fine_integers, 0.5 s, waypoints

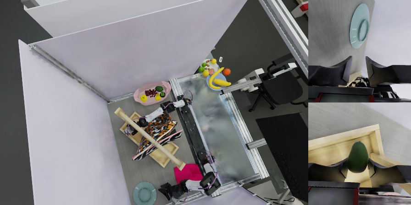R 585 -219 58, 69 6 -72, 27 -94 18, 59. L 477 378 83, 85 15 -50, 49 8 87, 45. Camera 389 -95 1432, -7 -22 -97, -95 30 0
58492,-21863,5793,28049,5001,11499,5874,47726,37760,8345,14635,17404,10124,4486

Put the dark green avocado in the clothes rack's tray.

61591,-21451,4930,27312,4389,12927,2819,47726,37760,8345,14635,17404,10124,4608
